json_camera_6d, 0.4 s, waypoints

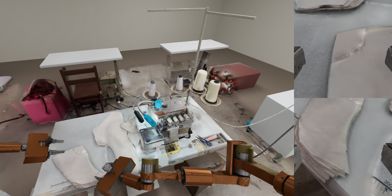R -208 345 663, -75 16 65, 50 -51 70, 65. L -471 267 772, 74 20 64, 49 51 -71, 65. Base. Camera 743, 0 -81 -58
{"right": {"position": [-0.208, 0.345, 0.663], "rotation": [-0.442, -0.844, -0.305, 0.498, -0.513, 0.699], "gripper": 0.065}, "left": {"position": [-0.471, 0.267, 0.772], "rotation": [0.466, -0.839, -0.279, 0.486, 0.507, -0.712], "gripper": 0.065}, "base": [0.000, 0.000, 0.000]}

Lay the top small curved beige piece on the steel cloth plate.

{"right": {"position": [-0.239, 0.352, 0.699], "rotation": [-0.444, -0.841, -0.310, 0.500, -0.519, 0.693], "gripper": 0.034}, "left": {"position": [-0.458, 0.274, 0.809], "rotation": [0.463, -0.841, -0.280, 0.485, 0.505, -0.714], "gripper": 0.035}, "base": [0.000, 0.000, -0.001]}
